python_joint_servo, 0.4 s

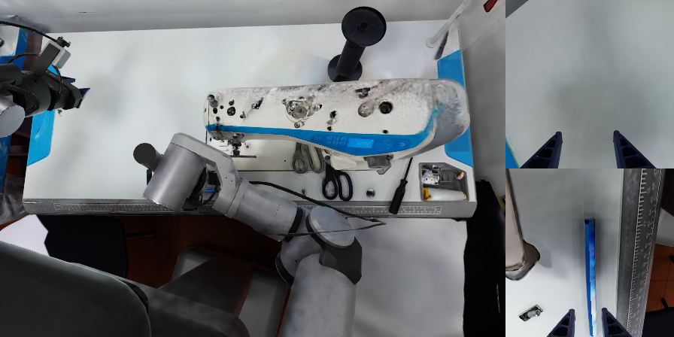R joints -50 -12 60 -99 -43 95 67, 230 73 45, -1 9 -100, -97 -25 -1, 22. L joints -1 55 4 -111 43 68 92, 403 417 109, 54 4 -84, -28 -93 -22, 40. Camera 208 -150 843, 13 12 -98, 26 -96 -8
right.servo_j([-0.876, -0.207, 1.047, -1.735, -0.751, 1.655, 1.161])
right.gripper.move(0.022)
left.servo_j([-0.021, 0.962, 0.065, -1.943, 0.744, 1.190, 1.600])
left.gripper.move(0.040)

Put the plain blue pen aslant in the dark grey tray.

right.servo_j([-0.915, -0.223, 1.136, -1.671, -0.785, 1.548, 1.204])
